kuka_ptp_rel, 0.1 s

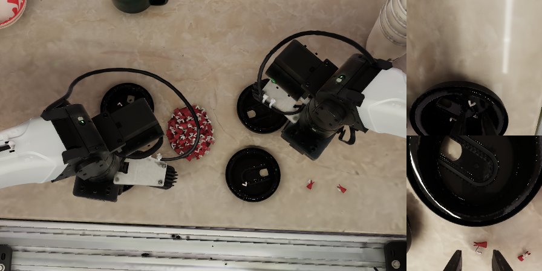R joints 47 100 61 -48 0 -5, 210 -176 30, 3 3 -100, 79 -62 0, 32. L joints -60 100 59 -48 0 39, 147 143 23, 1 -2 -100, -99 15 -1, 18. Camera 1 6 860, 24 -2 -97, -1 -100 1

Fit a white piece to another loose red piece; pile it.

R: PTP_REL {A1 0.01, A2 -0.02, A3 -0.06, A4 0.10, A5 0.00, A6 -0.02}
R: GRIP(31.8)
L: PTP_REL {A1 -0.01, A2 0.03, A3 -0.02, A4 0.06, A5 0.00, A6 0.01}
L: GRIP(18.0)
